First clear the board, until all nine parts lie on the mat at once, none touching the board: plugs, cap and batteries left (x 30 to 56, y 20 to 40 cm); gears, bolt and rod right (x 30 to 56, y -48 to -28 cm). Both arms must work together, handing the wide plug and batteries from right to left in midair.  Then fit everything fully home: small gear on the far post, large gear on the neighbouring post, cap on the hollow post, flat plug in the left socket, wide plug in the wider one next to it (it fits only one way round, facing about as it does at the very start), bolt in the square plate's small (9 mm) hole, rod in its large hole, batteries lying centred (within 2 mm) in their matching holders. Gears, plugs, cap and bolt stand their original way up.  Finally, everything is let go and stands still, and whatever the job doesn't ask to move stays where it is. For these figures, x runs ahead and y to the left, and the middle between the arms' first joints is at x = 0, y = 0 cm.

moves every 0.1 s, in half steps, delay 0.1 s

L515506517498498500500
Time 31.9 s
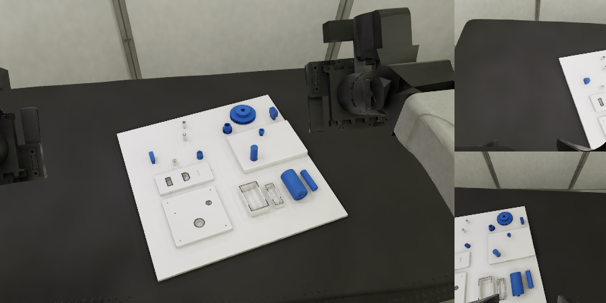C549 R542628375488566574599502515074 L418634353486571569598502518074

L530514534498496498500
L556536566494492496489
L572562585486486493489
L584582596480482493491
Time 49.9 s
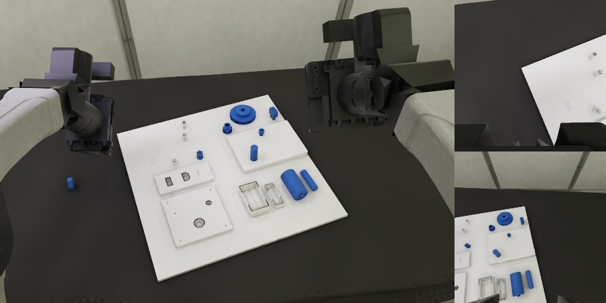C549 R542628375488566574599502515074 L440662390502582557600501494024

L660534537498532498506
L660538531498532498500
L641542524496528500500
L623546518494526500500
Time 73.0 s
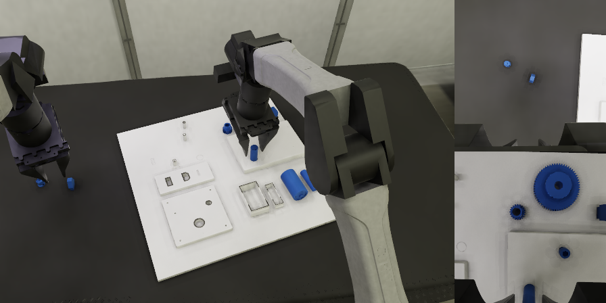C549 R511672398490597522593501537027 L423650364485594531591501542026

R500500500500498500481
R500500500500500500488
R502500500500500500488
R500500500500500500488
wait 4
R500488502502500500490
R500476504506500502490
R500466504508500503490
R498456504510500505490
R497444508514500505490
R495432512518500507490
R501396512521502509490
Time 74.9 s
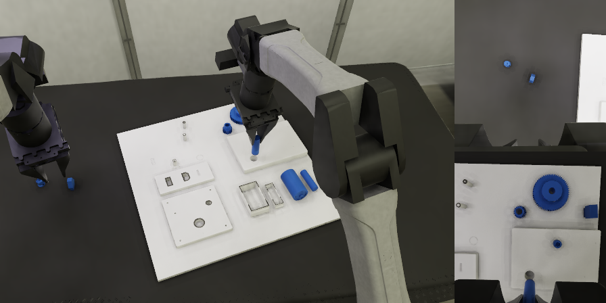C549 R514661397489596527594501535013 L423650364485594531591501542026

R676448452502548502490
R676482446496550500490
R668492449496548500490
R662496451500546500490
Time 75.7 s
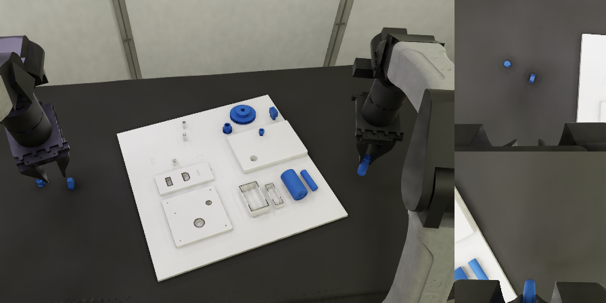C549 R566663382502597523599501485013 L423650364485594531591501542026

R543528481504510498490
R529512492506504498490
R522506496506502498490
R518502499506502496490
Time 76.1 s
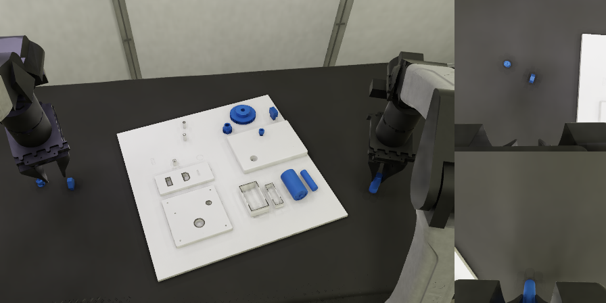C549 R572671378503598521598501479013 L423650364485594531591501542026

R516504499506502496490
R514498499
R514492499
R514486501
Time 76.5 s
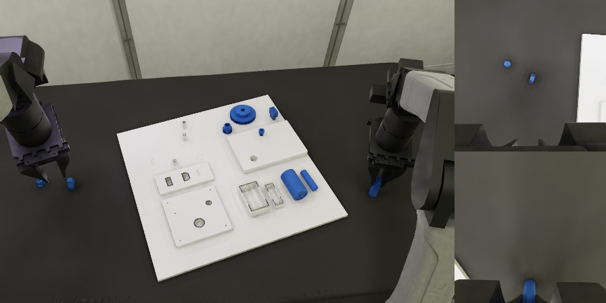C549 R572674378503597522598501479013 L423650364485594531591501542026

R514486501
R514486501
R514486501
R510488501
R506488502
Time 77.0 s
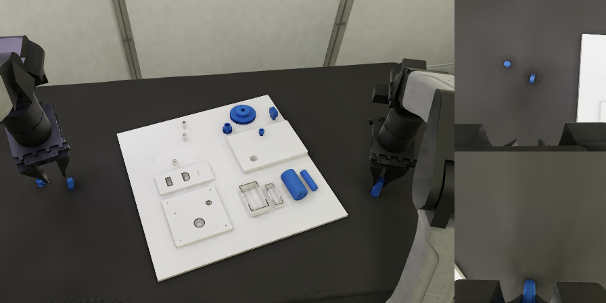C549 R573674378504597522598501478013 L423650364485594531591501542026

R502488502
R502490502
R502494502
hold
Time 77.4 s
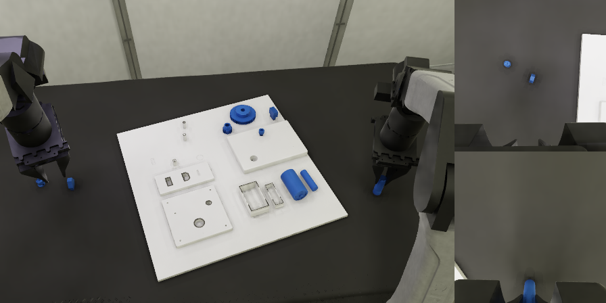C549 R574672378505597524598501478013 L423650364485594531591501542026

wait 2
R500502502
R500504502
R500508502498500502490
R500510502
R500508502
R500508502
R500510502
R500508502
R500508502
R500508502
R498508502
R498508502
R498508502
R498506502
R500502504
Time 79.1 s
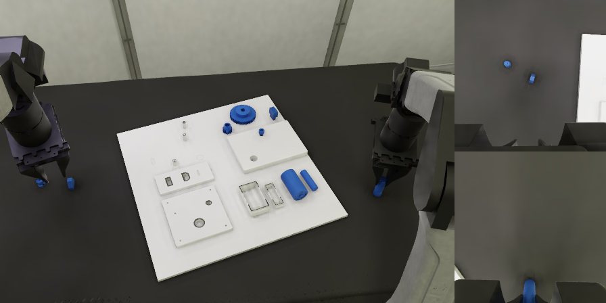C549 R574673378505597523598501478013 L423650364485594531591501542026

hold
hold
R500498504
R500496504
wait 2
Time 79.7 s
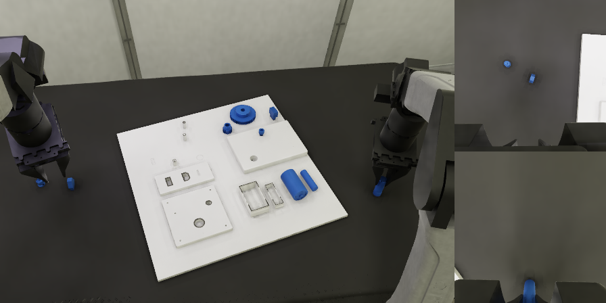C549 R574673378505597523598501478013 L423650364485594531591501542026

hold
hold
R498500498500500500517
R498500498500500500517
R498500498500500500516
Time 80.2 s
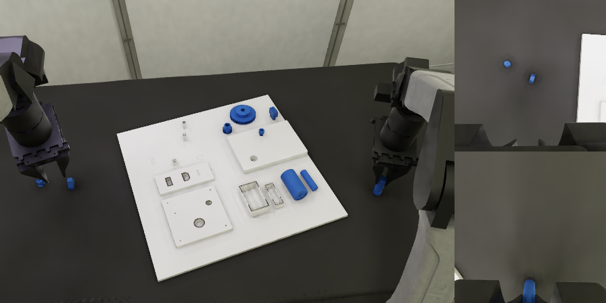C549 R574673379505597523598501478023 L423650364485594531591501542026

hold
hold
hold
hold
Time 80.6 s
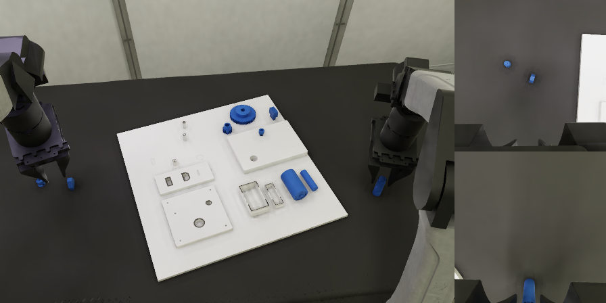C549 R574673379505597523598501478029 L423650364485594531591501542026

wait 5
R500484502504500498500
R502466504508500499500
R502454506510500499500
R501438508510500497500
R495424516514498497500
R490414527520496495500
R447426548518486497500
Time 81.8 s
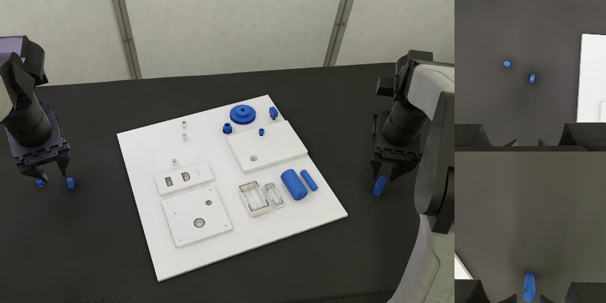C549 R574668379505597525598501478029 L423650364485594531591501542026

R401442567514474501500
R366462581514466501500
R360486585510468503500
R362506581508470503500
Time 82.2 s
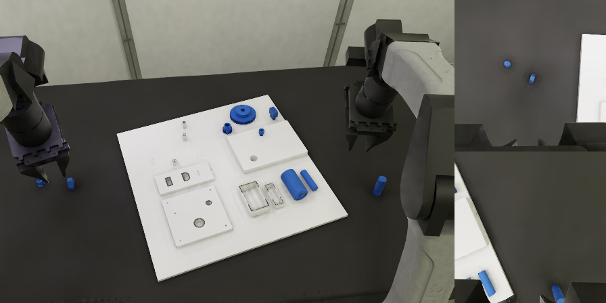C549 R558658390501593536600501495029 L423650364485594531591501542026

R364506583510470501500
R366512577510470501500
R369516575510470501500
R387528563508474501500
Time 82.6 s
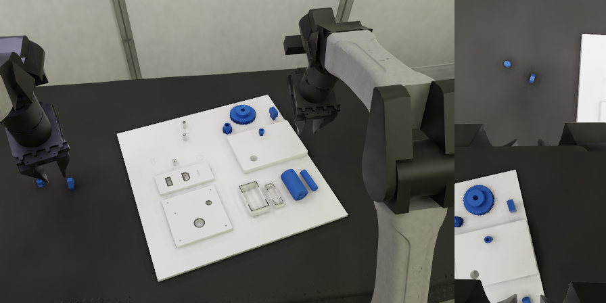C549 R535660402493592540599502514029 L423650364485594531591501542026

R404536554506476500500
R433532540504482498500
R452526535504486498500
R472514522502490498500
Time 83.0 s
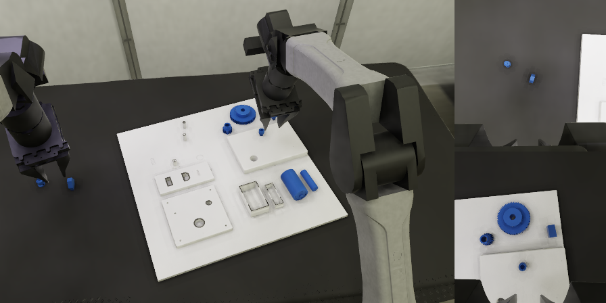C549 R521664409488590541597501525029 L423650364485594531591501542026

R485506517502494500500
R491502509
R491504507
R491504507
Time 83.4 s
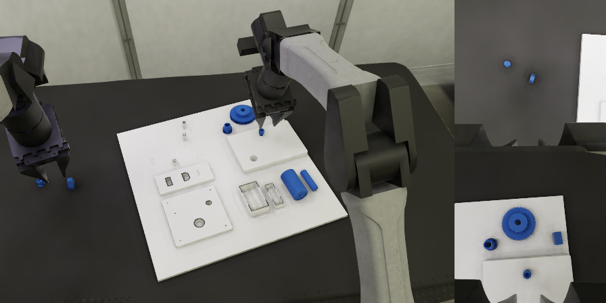C549 R519666411487590542596501527029 L423650364485594531591501542026

R491504507
R494504504
R494506500
R496504498
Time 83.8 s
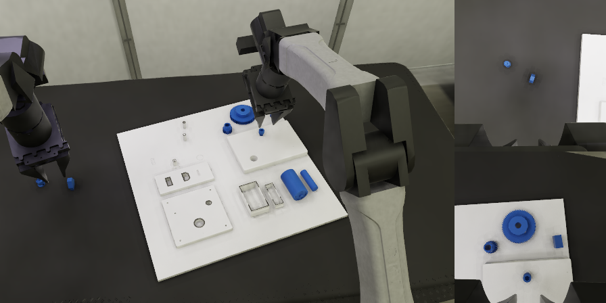C549 R518666412487590542596501528029 L423650364485594531591501542026

R496502498
hold
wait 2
R500512506
R497526512
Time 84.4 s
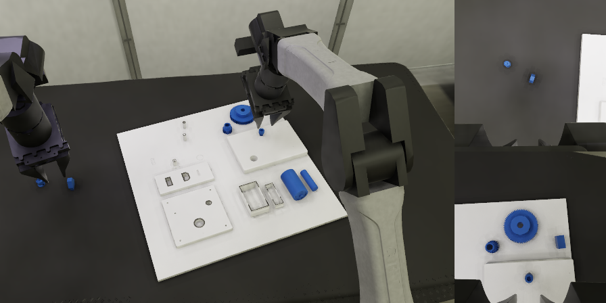C549 R518666412487590542596501529029 L423650364485594531591501542026

R497524510
R497528510
R497522512
R495520514
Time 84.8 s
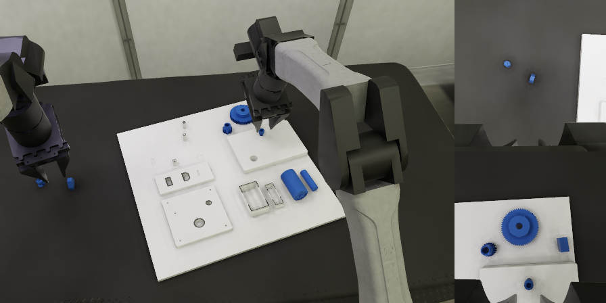C549 R517670414487590541596501529029 L423650364485594531591501542026

R497522510
R497516508
R497512510
R495512510
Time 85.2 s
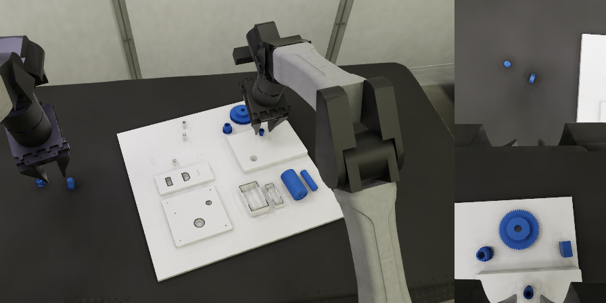C549 R517673415487590541596501529029 L423650364485594531591501542026

R495514512
R495514510
R497510508
R497504508
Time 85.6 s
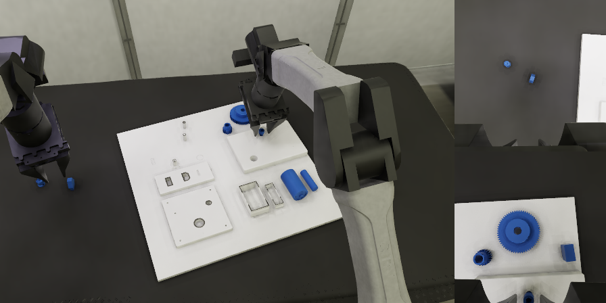C549 R517676415487590541596501529029 L423650364485594531591501542026

R498498506
R498498506
R498500506
R500500506
hold
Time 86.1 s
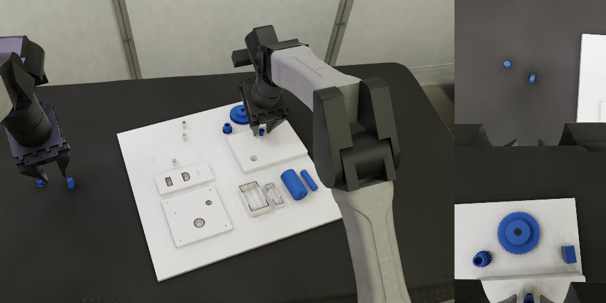C549 R516676416487590541596501529029 L423650364485594531591501542026

hold
hold
hold
R500500500500500498472
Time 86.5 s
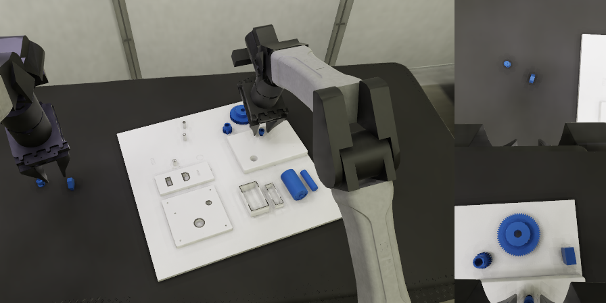C549 R516676416486590542596501529029 L423650364485594531591501542026

R500500500500500498472
R500500500500500498486
R502500500500500500491
R500500500500500500491
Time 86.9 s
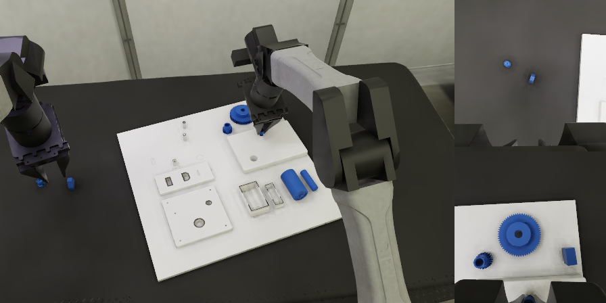C549 R516676416486590542596501529010 L423650364485594531591501542026

R500500500500500500491
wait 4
R500488500
R500476502504500500491
R500466504508500503491
R500458504510500503491
R498446506512500503491
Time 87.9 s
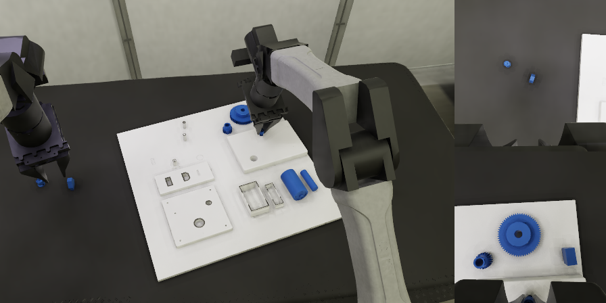C549 R516676416486590541596501529010 L423650364485594531591501542026

R497434508514500505491
R501394510520502505491
R505356510528502508491
R555358486524514508491
R605380459516524505491
R649428434504534502491
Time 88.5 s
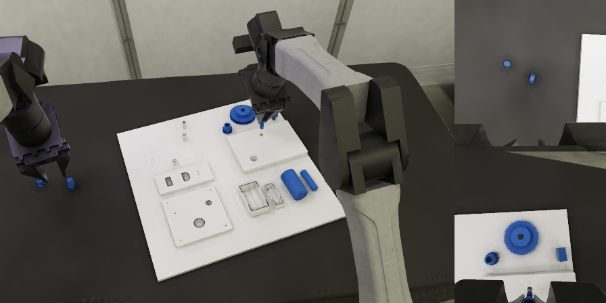C549 R518665415485587547596501528010 L423650364485594531591501542026

R675476428496540500491
R672514421490542499491
R660526419490540499491
R631532431494534500491
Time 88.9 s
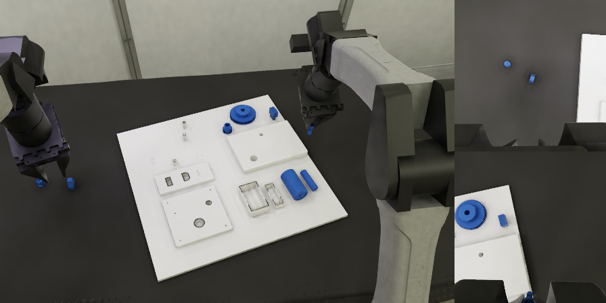C549 R544663405495589546600501509010 L423650364485594531591501542026

R610534441498530500491
R575530455500520500491
R551524461500514500491
R532510474502510500491
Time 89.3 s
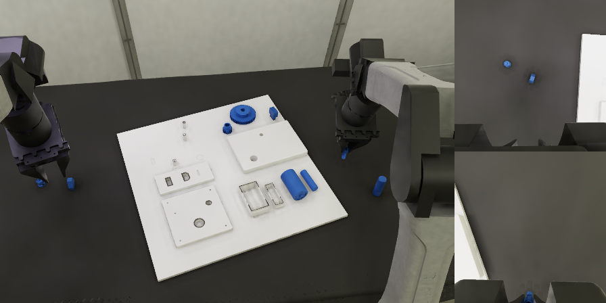C549 R560673398501591542600501495010 L423650364485594531591501542026

R523502480504508500491
R519502483504506500491
R517506481504506500491
R515498483
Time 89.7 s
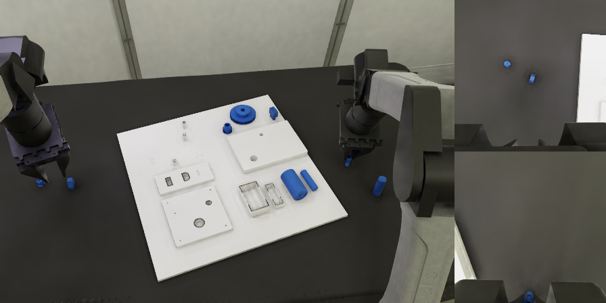C549 R562676397502590543600501493010 L423650364485594531591501542026

R513492481
R513488483
R513488483
R513488483
R513488483
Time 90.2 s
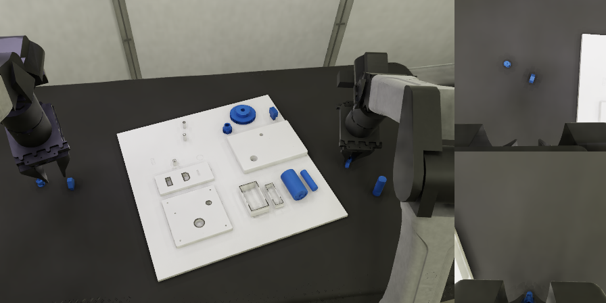C549 R562677397502590543600501493010 L423650364485594531591501542026

R511488487
R506488494
R502490500
R500494500
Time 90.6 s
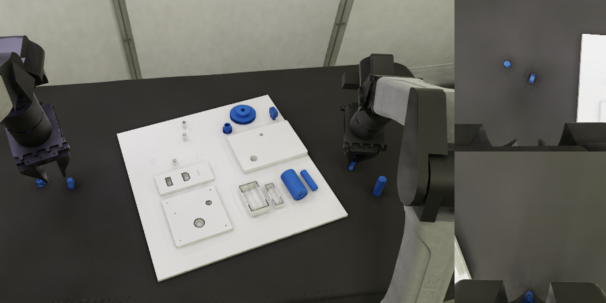C549 R564676395503590544600501491010 L423650364485594531591501542026

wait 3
R500502500
R500504500
R500506500
R500508502498500500491
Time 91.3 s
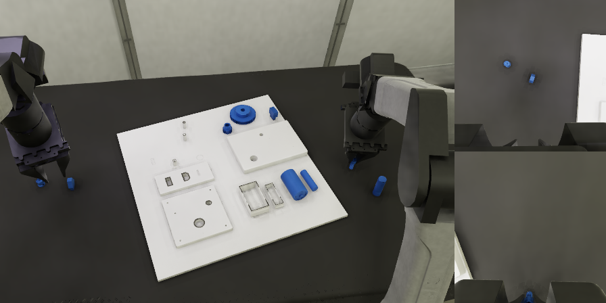C549 R564676395503590544600501491010 L423650364485594531591501542026

R500506504
R500506504
R500506504
R500506504
R500506504
R500506504
R500506504
R500504504
R500504504
R500504504
R500504504
R500504504
R500504504
hold
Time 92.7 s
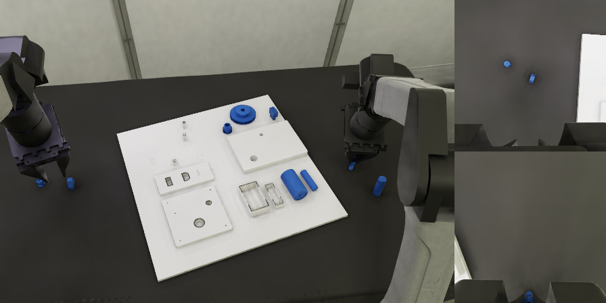C549 R564677395503590544600501491010 L423650364485594531591501542026

hold
hold
hold
R500500500500500500517
R500500500500500500517
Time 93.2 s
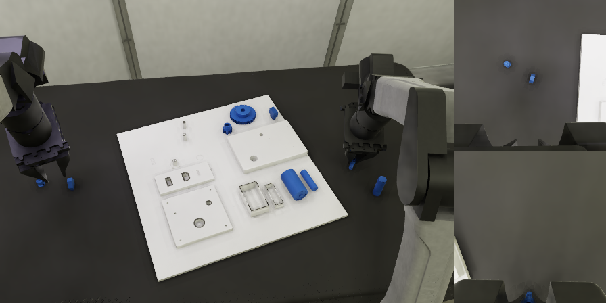C549 R564677395503590544600501491010 L423650364485594531591501542026

R500500498500500500516
hold
hold
hold
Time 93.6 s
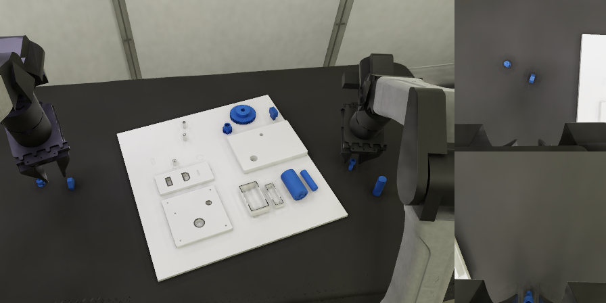C549 R564677395503590544600501491026 L423650364485594531591501542026

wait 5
R500482502504500500500
R500464504508500499500
R500450506510500499500
R500436506510500499500
R493416516516498499500
R484402527520496499500
R435416540518486499500
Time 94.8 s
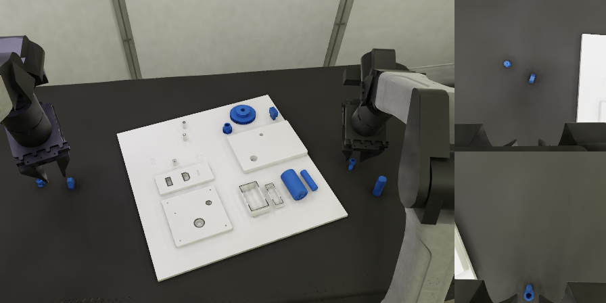C549 R564673395503590543600501491026 L423650364485594531591501542026

R386436548514476501500
R344460554514466501500
R334484555512464503500
R342506553508466503500
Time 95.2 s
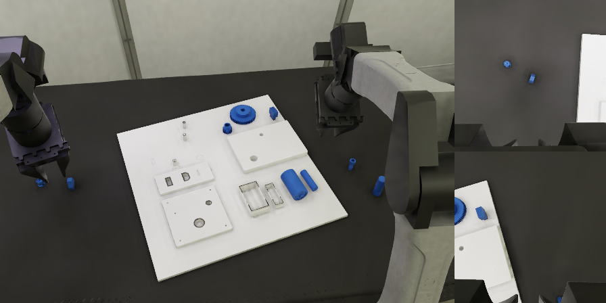C549 R546662403496586551600502506026 L423650364485594531591501542026

R346512558510468503500
R348514554510468501506
R348514548508468501506
R367518539506470500500
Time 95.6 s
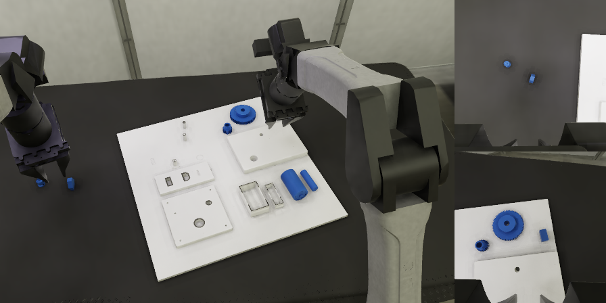C549 R520665411485584553597502524031 L423650364485594531591501542026

R386522530504474498500
R418518521502480498500
R437512516502482498500
R461504509502488498500
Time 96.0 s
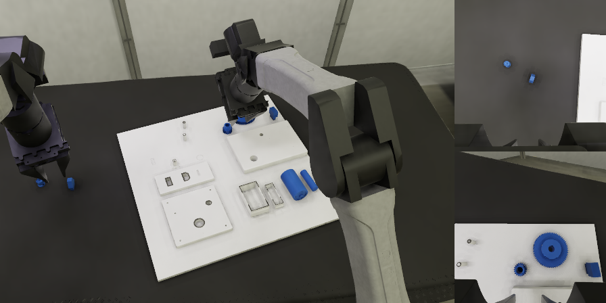C549 R503668416478582553593502535032 L423650364485594531591501542026

R478502504502490498500
R486502499500492498500
R488504499500492498500
R488504499500492498500
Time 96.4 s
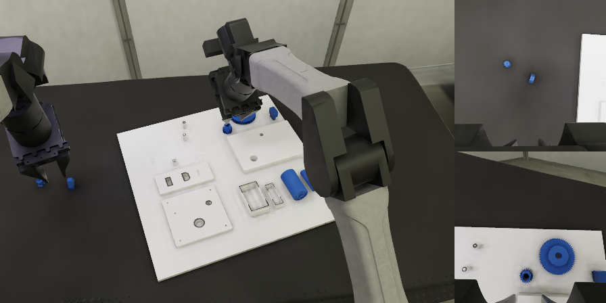C549 R501668417477582553593502537032 L423650364485594531591501542026

R488504499500492498500
R490504497498494498500
R492504497
R494502500
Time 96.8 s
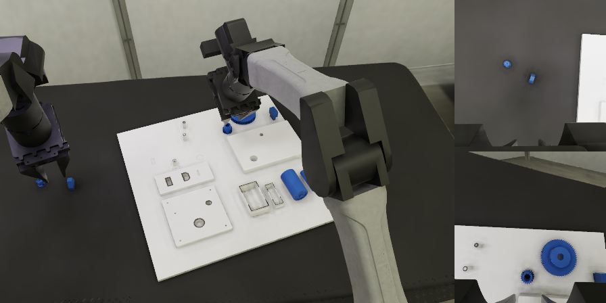C549 R500668417477582552592501539032 L423650364485594531591501542026

hold
hold
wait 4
R498512506
R493524514
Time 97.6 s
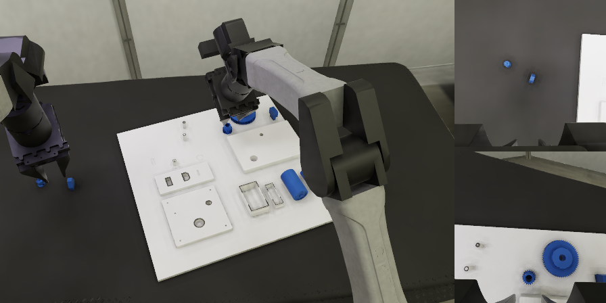C549 R499668418477582552592500540032 L423650364485594531591501542026

R491532517
R491530517
R491520517
R491510517
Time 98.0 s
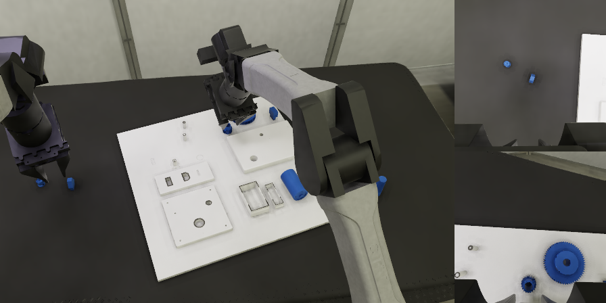C549 R499674419478583550592500540032 L423650364485594531591501542026

R491502515506500502500
R493502514
R493506512
R493512512
